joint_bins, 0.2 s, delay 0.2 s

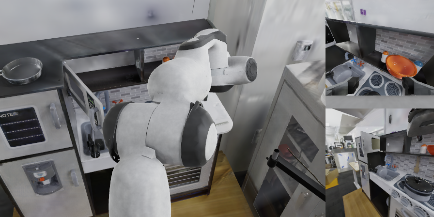R joints -24 25 -25 -97 80 123 -69, 593 -434 292, 81 23 -54, 34 -94 11, 78. Camera -194 58 991, 65 -32 -69, -42 -91 2

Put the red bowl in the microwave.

128 132 129 134 130 128 129 255
